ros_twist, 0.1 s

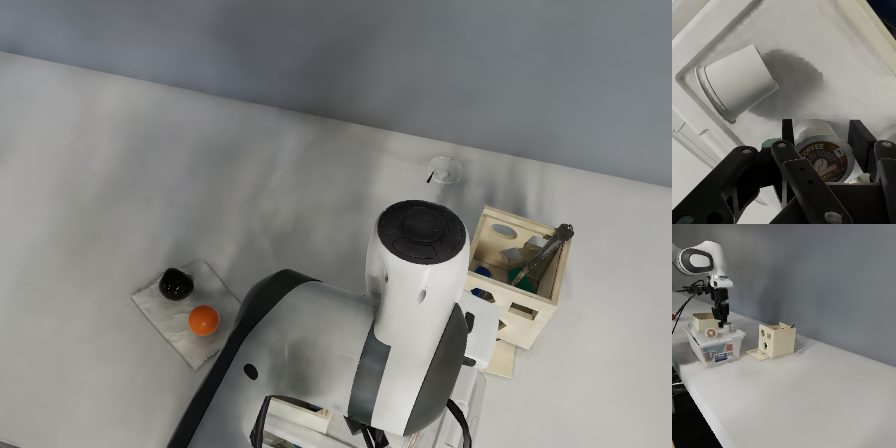R 404 -6 163, 3 -4 -100, 73 69 0, 45. Camera 146 -2 869, 53 16 -83, 28 -96 -1

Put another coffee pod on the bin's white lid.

twist: {linear: {x: 0.000, y: 0.000, z: 0.000}, angular: {x: 0.00, y: 0.00, z: 0.00}}
gripper: {position: 0.010}
